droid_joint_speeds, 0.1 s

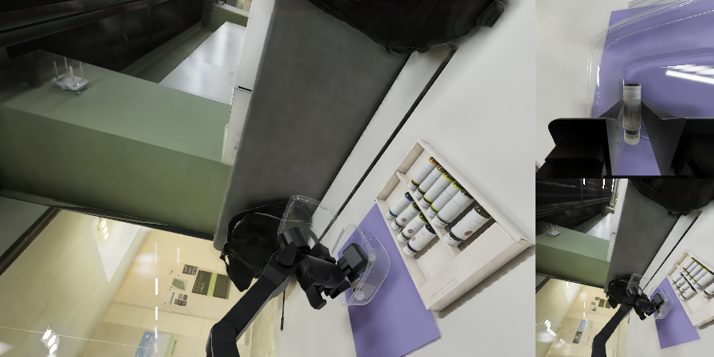R joints 9 153 120 -39 -21 1, 545 151 26, 22 40 -89, 24 -91 -35, 20. Camera 195 -382 390, 78 61 -13, 5 -28 -96

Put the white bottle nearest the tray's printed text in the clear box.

[-0.02, 0.01, 0.03, -0.02, 0.00, -0.02, 0.63]
